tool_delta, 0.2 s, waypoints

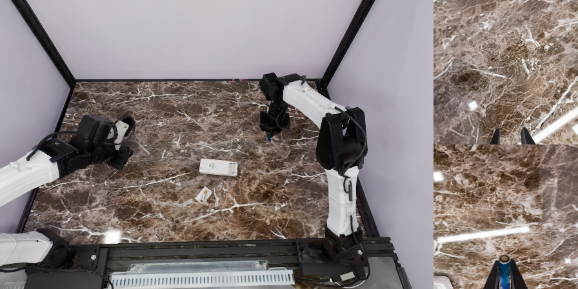R 215 769 523, 1 100 -3, 100 -1 -10, 9. L -268 702 401, 27 81 51, 88 0 -47, 20. Camera 838, 2 85 53, 100 -2 0

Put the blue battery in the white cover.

R474477485501503467491 L500500500500500500499
